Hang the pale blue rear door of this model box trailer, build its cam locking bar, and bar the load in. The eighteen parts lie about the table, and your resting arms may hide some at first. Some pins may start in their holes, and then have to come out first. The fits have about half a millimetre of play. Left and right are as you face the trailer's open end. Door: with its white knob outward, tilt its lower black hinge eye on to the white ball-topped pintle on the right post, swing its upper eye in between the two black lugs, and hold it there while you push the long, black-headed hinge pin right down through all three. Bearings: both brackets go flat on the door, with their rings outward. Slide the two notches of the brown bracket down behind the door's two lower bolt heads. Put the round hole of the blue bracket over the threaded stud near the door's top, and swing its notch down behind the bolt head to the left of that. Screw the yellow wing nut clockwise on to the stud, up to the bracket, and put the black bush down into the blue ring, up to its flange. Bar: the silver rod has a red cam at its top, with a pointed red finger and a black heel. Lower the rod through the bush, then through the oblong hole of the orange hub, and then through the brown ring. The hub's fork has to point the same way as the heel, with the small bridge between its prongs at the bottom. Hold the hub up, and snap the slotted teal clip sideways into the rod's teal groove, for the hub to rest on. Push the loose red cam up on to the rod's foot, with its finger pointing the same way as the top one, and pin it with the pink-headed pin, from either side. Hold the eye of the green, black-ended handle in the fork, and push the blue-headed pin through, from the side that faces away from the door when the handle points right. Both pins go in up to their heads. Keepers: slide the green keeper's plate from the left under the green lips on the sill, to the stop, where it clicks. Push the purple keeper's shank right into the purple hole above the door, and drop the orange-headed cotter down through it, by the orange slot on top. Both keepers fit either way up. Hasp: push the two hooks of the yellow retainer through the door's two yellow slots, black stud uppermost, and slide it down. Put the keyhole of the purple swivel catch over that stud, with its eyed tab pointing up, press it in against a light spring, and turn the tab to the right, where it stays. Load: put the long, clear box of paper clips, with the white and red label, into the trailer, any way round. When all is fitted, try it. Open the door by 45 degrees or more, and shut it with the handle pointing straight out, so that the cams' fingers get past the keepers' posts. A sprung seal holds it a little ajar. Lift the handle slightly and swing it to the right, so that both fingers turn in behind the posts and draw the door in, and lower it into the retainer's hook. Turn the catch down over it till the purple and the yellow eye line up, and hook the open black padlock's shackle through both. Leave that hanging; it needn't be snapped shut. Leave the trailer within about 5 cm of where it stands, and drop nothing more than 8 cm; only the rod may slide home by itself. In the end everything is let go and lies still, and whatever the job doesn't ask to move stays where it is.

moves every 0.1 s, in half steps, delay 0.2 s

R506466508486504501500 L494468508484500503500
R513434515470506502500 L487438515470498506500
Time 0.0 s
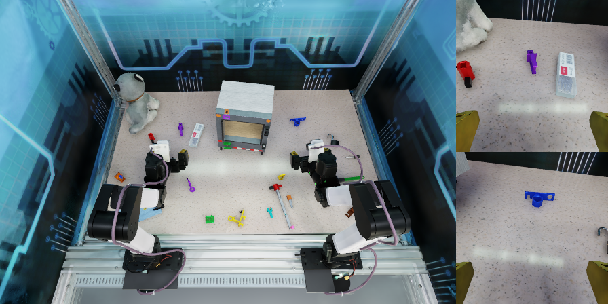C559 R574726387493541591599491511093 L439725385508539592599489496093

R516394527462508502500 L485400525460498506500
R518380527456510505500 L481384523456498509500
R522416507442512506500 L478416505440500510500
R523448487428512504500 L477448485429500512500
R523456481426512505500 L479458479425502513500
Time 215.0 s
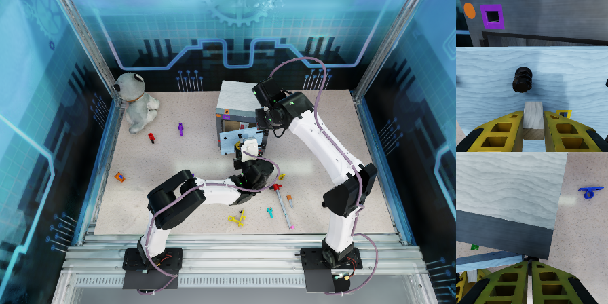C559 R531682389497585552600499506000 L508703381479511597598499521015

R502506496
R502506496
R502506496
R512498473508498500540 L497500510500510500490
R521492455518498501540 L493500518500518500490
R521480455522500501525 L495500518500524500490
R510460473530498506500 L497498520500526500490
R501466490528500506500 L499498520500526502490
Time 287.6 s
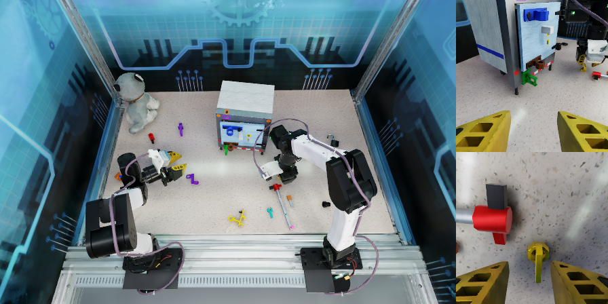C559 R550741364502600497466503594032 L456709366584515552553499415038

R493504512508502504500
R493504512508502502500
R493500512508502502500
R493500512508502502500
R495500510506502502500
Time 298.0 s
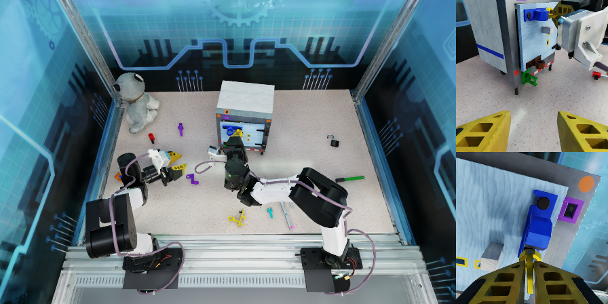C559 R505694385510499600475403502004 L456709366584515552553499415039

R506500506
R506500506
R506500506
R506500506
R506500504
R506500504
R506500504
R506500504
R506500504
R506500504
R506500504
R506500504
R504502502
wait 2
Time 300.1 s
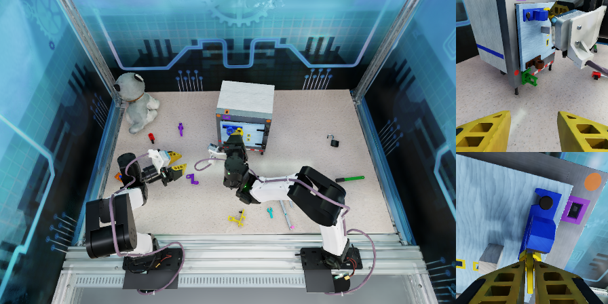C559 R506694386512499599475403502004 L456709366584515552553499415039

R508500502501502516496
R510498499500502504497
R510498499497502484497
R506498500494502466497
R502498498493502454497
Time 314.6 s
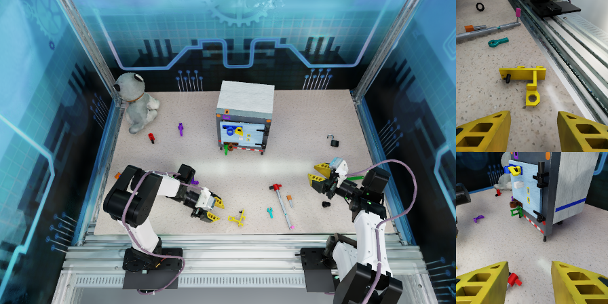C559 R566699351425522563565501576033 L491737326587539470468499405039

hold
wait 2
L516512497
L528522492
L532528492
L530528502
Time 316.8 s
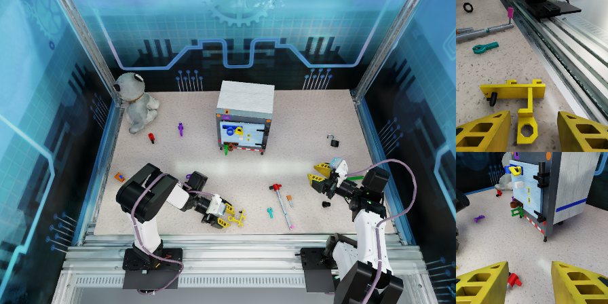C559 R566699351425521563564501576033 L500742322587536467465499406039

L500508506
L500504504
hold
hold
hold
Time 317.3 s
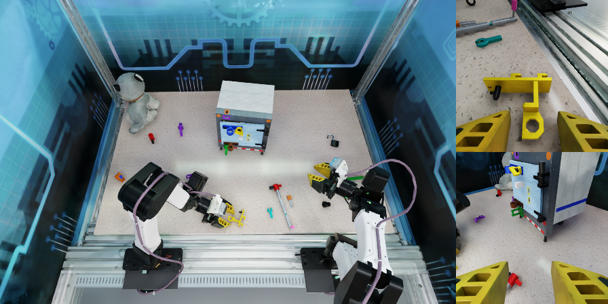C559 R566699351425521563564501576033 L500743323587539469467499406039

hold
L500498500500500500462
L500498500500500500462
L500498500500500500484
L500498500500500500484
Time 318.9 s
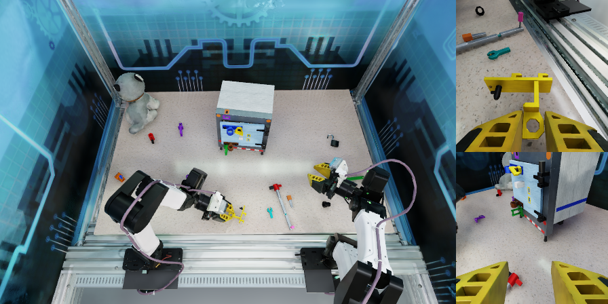C559 R566699351425522563564501576033 L501735325588541475470506405017

L507490542530460524490
L507484552536458524490
L507480554537456522490
L505480556537456522490
L502480558537454522490
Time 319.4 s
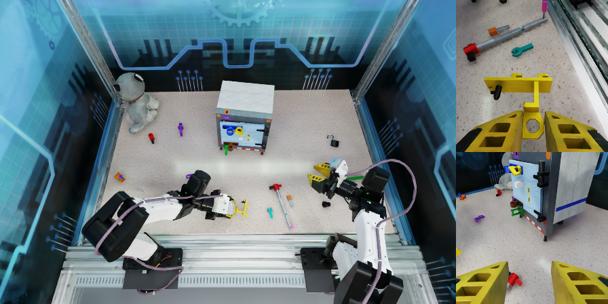C559 R566699351425522563565501576033 L503732328583556499485520403017

L502476562539454522490
L504468566541454522490
L506456570545452519490
L511444575547452515490
L511438575549452513490
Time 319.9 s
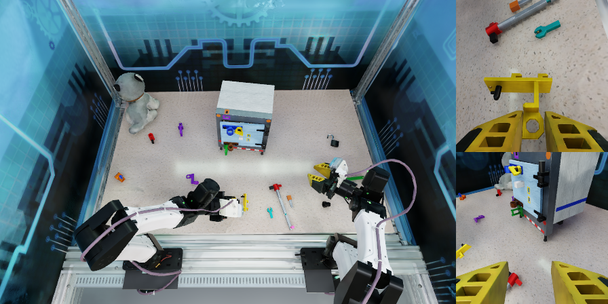C559 R566699351425522563565501576033 L503732332570567526498538407017

L509438576549452513490
L509442574549452513490
L506448572547452515490
L504450570547450515490
L504446568547450515490
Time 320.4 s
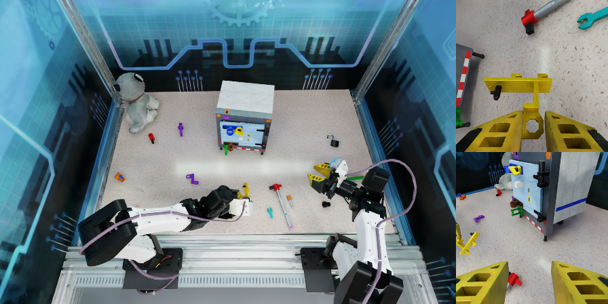C559 R566699351425522563565501576033 L506727340553565554508560420017

L504442566549450515490
L502440562549452513490
L500442560549452513490
L498442558549452515490
L499440556551452515490
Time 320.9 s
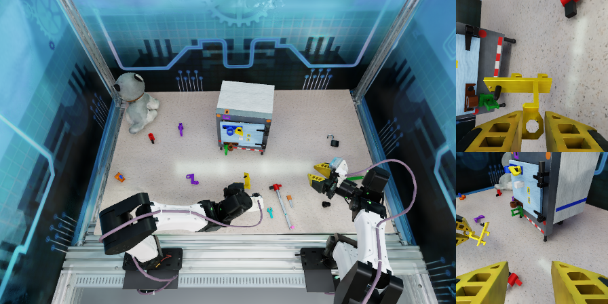C559 R566699351425522563565501576033 L508724347530555578512579439017

L501436552551454515490
L501436548551454515490
L499434548553454515490
L499434548553454515490
L499434544553454515490
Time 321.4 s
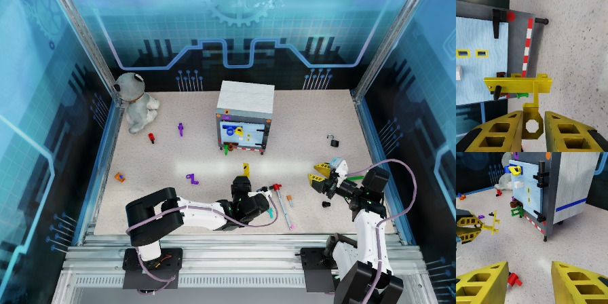C559 R566699351425522563565501576033 L509720355505538592511592462017

L501434542553454515490
L499436550547458511490
L497440554538464506490
L493442555530468500490
L490444541524472493490
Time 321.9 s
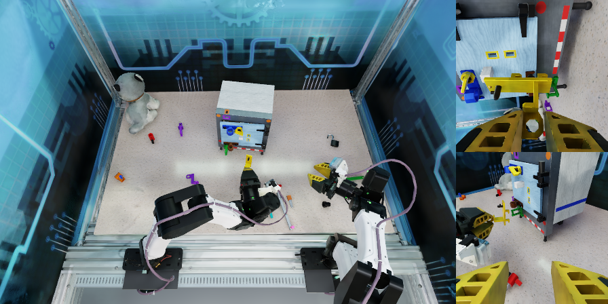C559 R566699351425522563565501576033 L512716362486512598499599487017

L490452531517480489490
L491462525511484489490
L492472529507486490490
L492482531506488492490
L492492529504490494490
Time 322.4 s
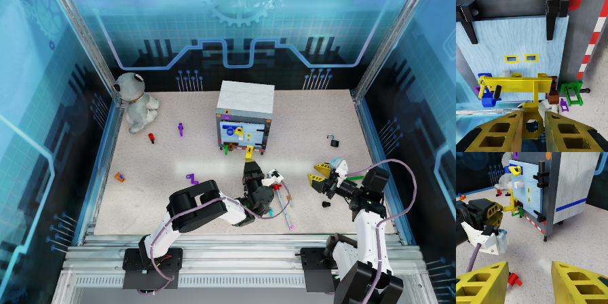C559 R566699351425522563565501576033 L513711368478502598498600498017

L494496526504492496490
L498496526504492496490
L499494524504494494490
L499492520504494494490
L499492514504496494490
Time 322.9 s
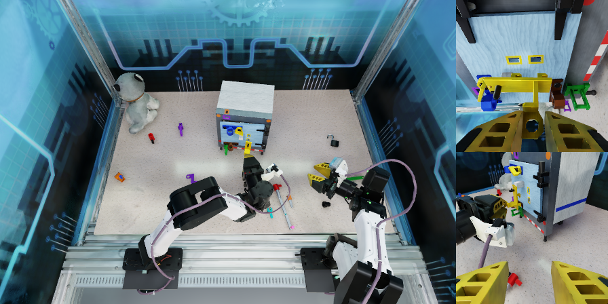C559 R566699351425522563565501576033 L512710372475501597499600498017

L501494512504496494490
L501494512504496494490
L501494512504496494490
L501494510504496494490
L498496506
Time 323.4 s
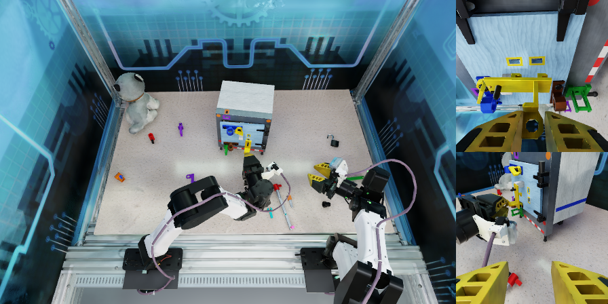C559 R566699351425522563565501576033 L512710373474501597500600499017

hold
hold
hold
hold
hold
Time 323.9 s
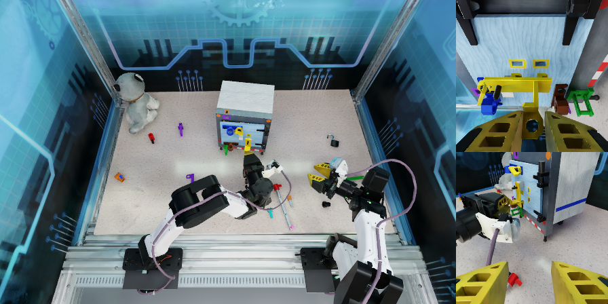C559 R566699351425522563565501576033 L512709374473500596502600500017

hold
L500500506
L501500512500496500490
L503500516
L503502518
L501502516498496502490
L501502516498494502490
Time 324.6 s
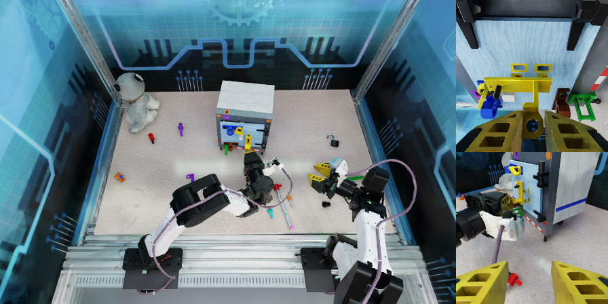C559 R566699351425522563565501576033 L512708376472500596504600501017

L503504510498496504490
L500508504496498506490
L498510500496498508490
L498508498496498506490
L498508498496498506490
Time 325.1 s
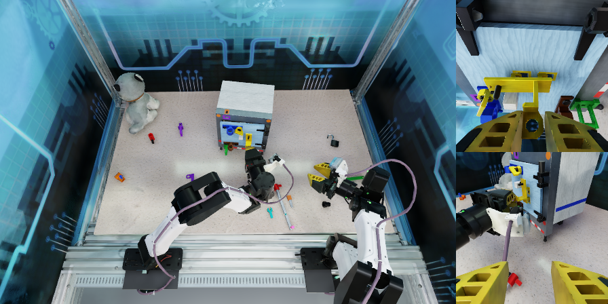C559 R566699351425522563565501576033 L513708378470500595506600502017

L496506498496498504490
L498506498496498506490
L498504498
hold
hold
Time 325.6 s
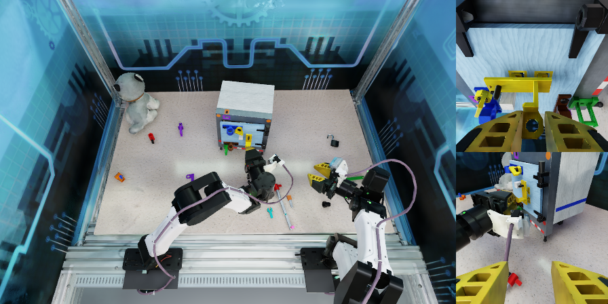C559 R566699351425522563565501576033 L513709378470500595503600501017

hold
L500498502502502498490
L498498504502504498490
L498498508502506498490
L499498510502508498490
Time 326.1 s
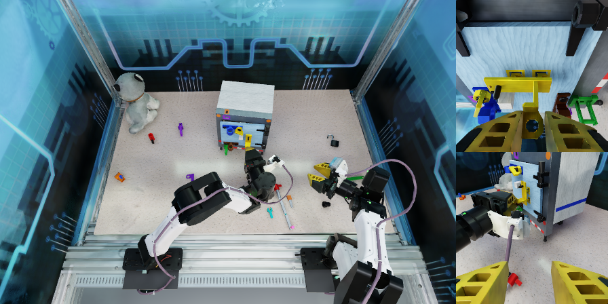C559 R566699351425522563565501576033 L513709378469500595501600500017

L498498508502506498490
L498498506502506498490
L500498506502506498490
L500498506502506498490
L500498506502508498490
L500498506502506498490
L500498506502506498490
L498496504
L498496502
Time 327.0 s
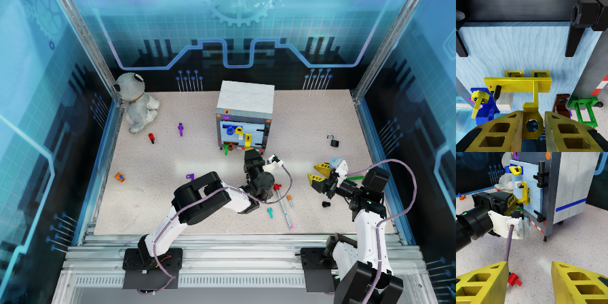C559 R566699351425522563565501576033 L512709379471500596502600500017

L500496502
L500496502
L500496502
L500496502
L500496500
L500496500
hold
L504494498498500502490
L510494495
L510494495
L510492495
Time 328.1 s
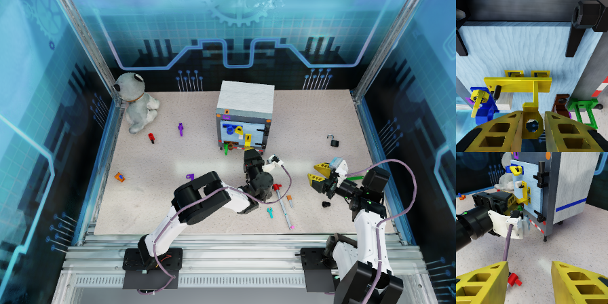C559 R566699351425522563565501576033 L512709379472500596503600501017

L506494500498498502490
L502494500
L500496502
L498496502
L502496498
L506496496
L506496496
L506496498
L506496498
L506494498
L506496498
L506496498
L506496498
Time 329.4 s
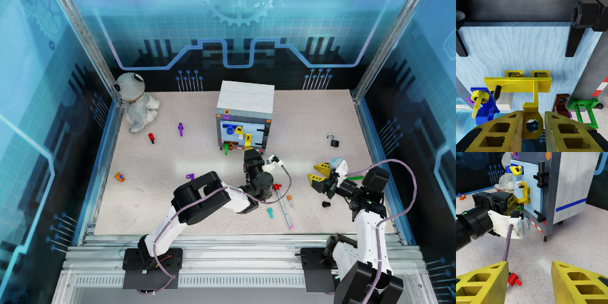C559 R566699351425522563565501576033 L512709379472500596502600500017

L506496496
L506496496
L504496496
L504496496
L504496498
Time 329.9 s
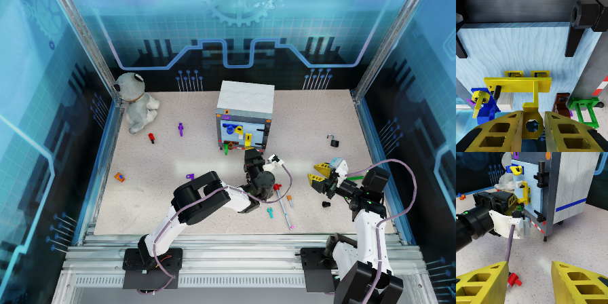C559 R566699351425522563565501576033 L513709379470501596501600500017

L504496498
L504496498
L504496498
L504496498
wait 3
L502496500
L504494500
L506494500
L506494500
L500498504
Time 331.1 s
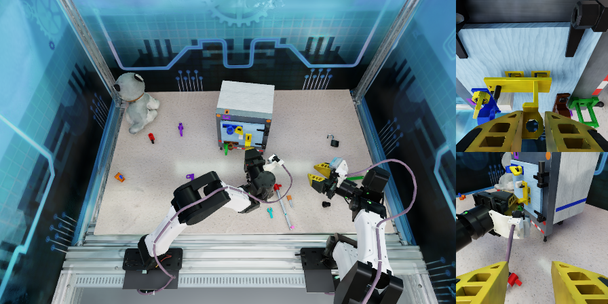C559 R566699351425522563565501576033 L513709379470501595501600500017

L494500504
L492500504
L492502502
L498502498
L502500496
L502500496
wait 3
L496500504
L497500510
L496500508498502498490
L499500510
L501500512
L501500514498500500490
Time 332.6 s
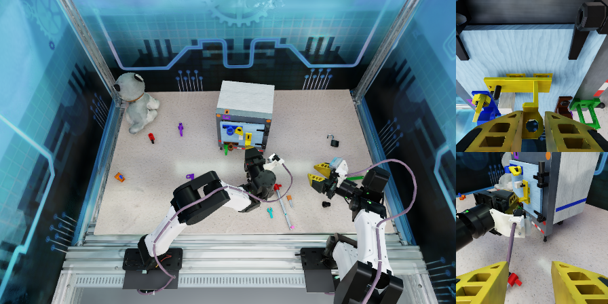C559 R566699351425522563565501576033 L513709380470501595501600499017

L501498516
L501498512
L501498510
L500498508
L500498506
